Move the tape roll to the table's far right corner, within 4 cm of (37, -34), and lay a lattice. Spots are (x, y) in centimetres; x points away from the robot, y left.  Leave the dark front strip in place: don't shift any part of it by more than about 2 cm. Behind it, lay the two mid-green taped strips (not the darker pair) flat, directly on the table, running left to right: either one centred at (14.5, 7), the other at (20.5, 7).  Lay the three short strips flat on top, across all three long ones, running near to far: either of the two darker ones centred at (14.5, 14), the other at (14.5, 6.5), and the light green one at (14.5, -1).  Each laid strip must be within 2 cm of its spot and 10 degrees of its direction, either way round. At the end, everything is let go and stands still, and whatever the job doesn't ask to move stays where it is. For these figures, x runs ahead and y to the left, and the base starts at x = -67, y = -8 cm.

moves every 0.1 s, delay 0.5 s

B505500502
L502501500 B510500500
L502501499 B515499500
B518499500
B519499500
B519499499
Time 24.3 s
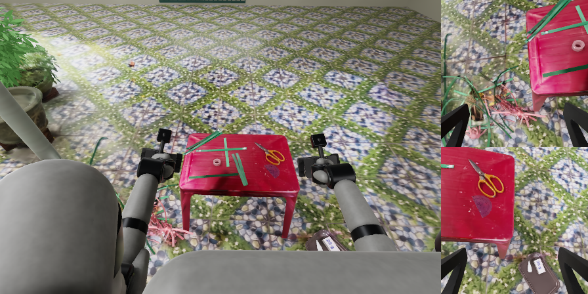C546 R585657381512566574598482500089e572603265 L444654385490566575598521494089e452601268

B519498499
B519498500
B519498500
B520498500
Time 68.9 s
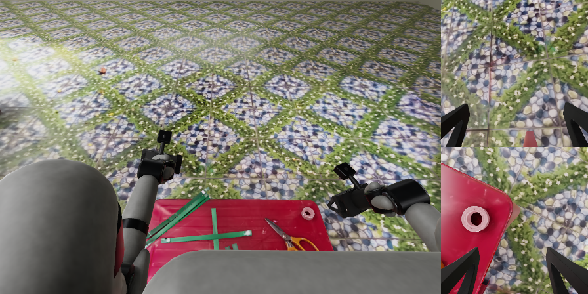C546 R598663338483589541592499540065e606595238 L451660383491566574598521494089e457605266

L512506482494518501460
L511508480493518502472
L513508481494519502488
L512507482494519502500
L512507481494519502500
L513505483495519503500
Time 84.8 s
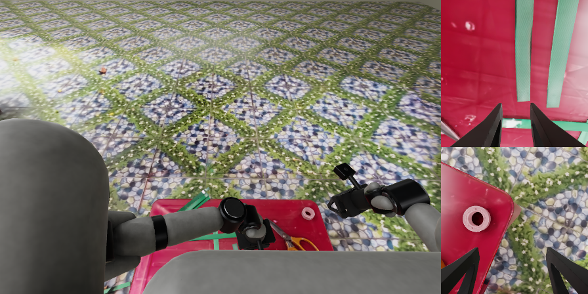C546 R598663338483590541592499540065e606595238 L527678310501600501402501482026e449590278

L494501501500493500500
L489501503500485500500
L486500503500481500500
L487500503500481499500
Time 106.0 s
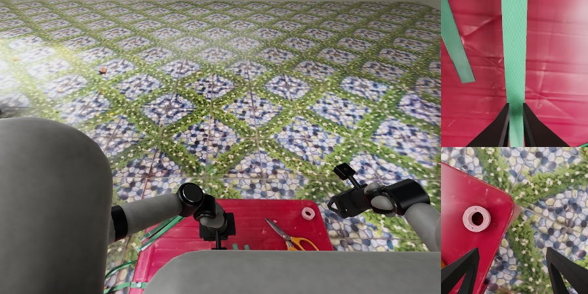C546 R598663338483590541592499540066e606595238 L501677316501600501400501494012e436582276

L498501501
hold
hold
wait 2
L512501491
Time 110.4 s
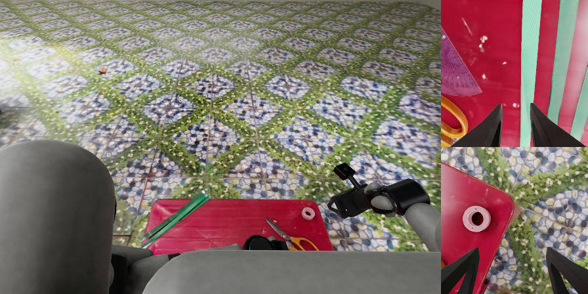C546 R598663338483590541592499540066e606595238 L541678288501600501401502486026e455599268

hold
hold
L488501502500493501500
L475501505500485501500
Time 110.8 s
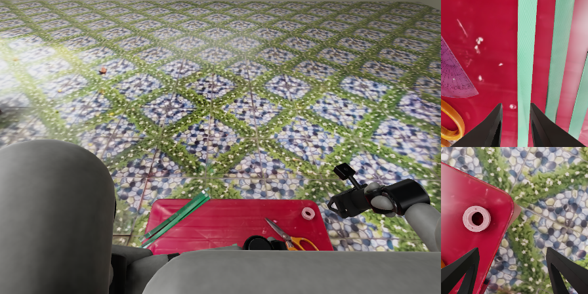C546 R598663338483590541592499540066e606595238 L540678287500600501401500485026e453599267

L467501505499481501500
L467501504499480501500
L470501504499480501500
L470501504499481501500
L469501505499481501500e483493492
L470500505499481501500e483492493
L470500506499481501500
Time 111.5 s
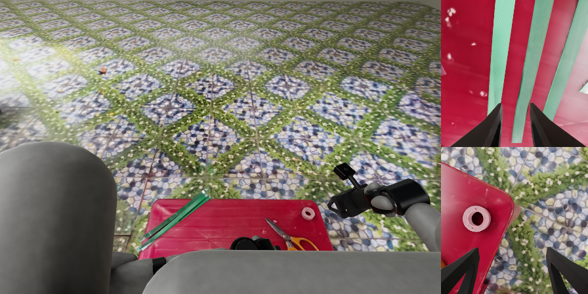C546 R598663338483590541592499540066e606595238 L529678291498600501407498462026e447597264

L471499510500481500500
L472501506500481499500
L472501505500481499500
L471500506500481500500
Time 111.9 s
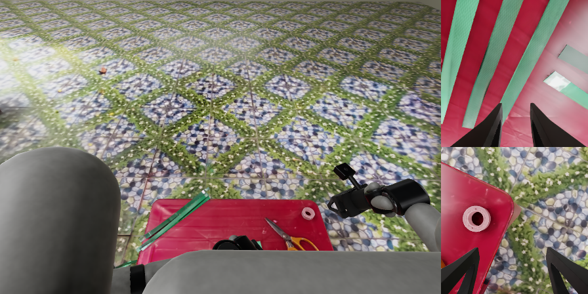C546 R598663338483590541592499540066e606595238 L516678291494600496421493439026e440595260

L471500507500481500500
L471501507500481500500
L471501506500481500500
L471500506500481500500
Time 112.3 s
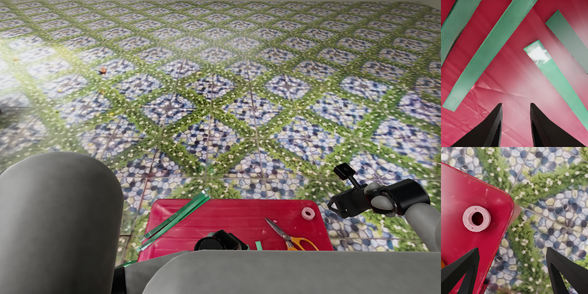C546 R598663338483590541592499540066e606595238 L503678295495600494441492419026e434592257

L472500506500481499500
L471500506500481499500
L471501506500481500500
L471501506500481500500
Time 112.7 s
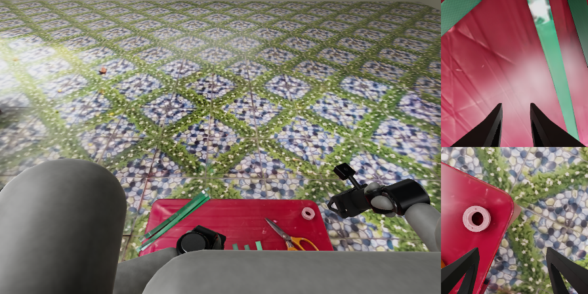C546 R598663338483590541592499540066e606595238 L490677298495599491466490407026e430589253

L471501506500481500500
L471501506500482500500e492494496
L471501505500482500500e493495496
L469500508500481500500
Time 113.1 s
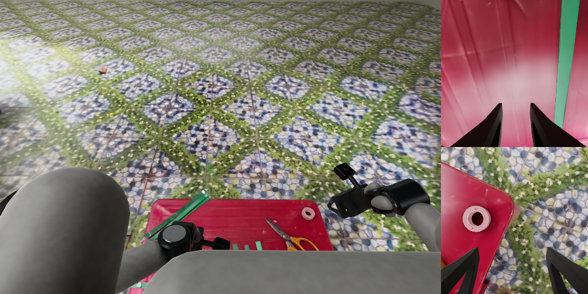C546 R598663338483590541592499540066e606595238 L478677300498599488493488401026e426587250

L468500508500481500500
L472501504500482499500
L472502504500482500500
L470503505499481500500
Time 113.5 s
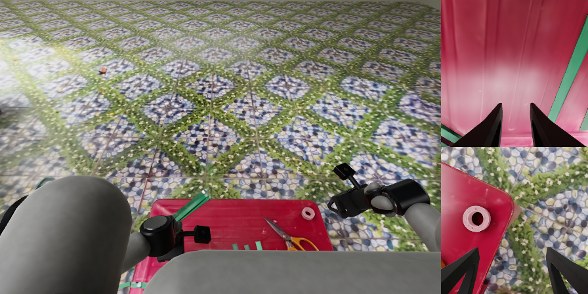C546 R598663338483590541592499540066e606595238 L466677302503599485520485403026e423585248

L471504505499482500500
L481504502500489500500
L490508501500494499500
L489511502501495500500
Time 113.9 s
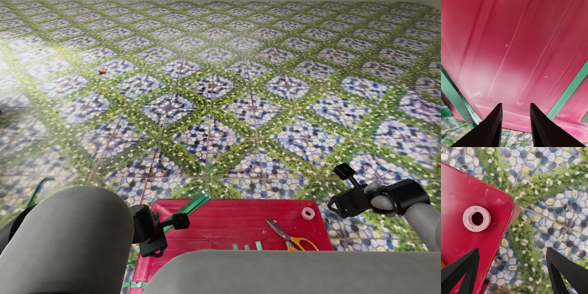C546 R598663338483590541592499540066e606595238 L454676306507599486545484412026e422585245

L485511504501495501500
L490508505501497500500e501502502
L492507504501498500500
L492504507502498501500
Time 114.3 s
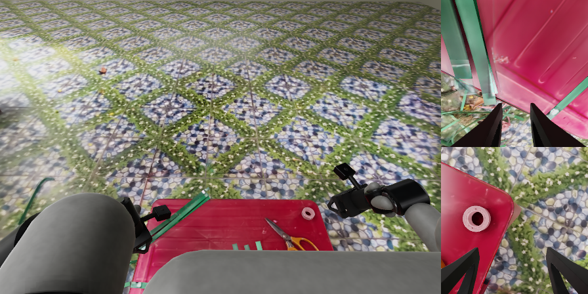C546 R598663338483590541592499540066e606595238 L444677307510598485560482422026e422586243

L492504506
L493505506502498500500
L492504507503498500500
L494504506
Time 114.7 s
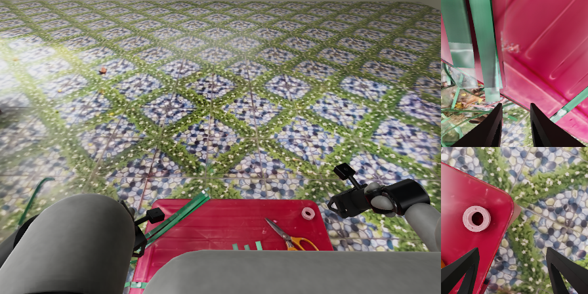C546 R598663338483590541592499540066e606595238 L440680306511598484564481426026e423587243

L497503505
L499503502
L500502503
L500502503
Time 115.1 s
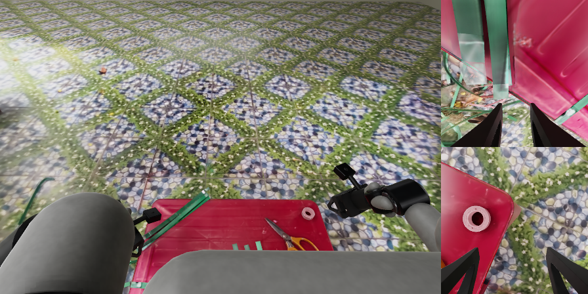C546 R598663338483590541592499540066e606595238 L437681307511598485566481427026e423587243

L500502503
L499502503
L499502502
hold
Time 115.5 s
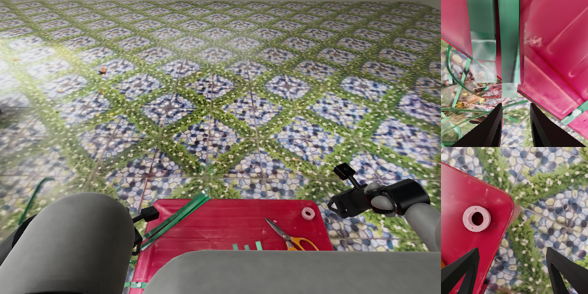C546 R598663338483590541592499540066e606595238 L436682308511598485567482428026e423588243

hold
hold
L500506502
L500511503
L501510502
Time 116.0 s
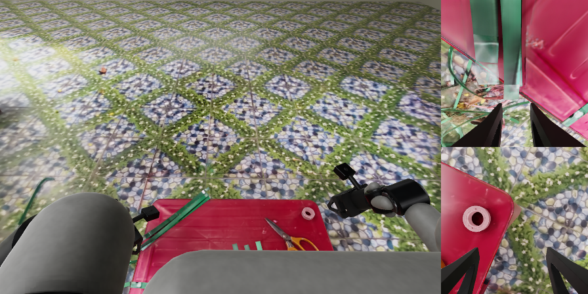C546 R598663338483590541592499540066e606595238 L436682309511598487566483427026e424588243

L502505504
L501503504
L501504502
L501504502
L501503502
L501502502
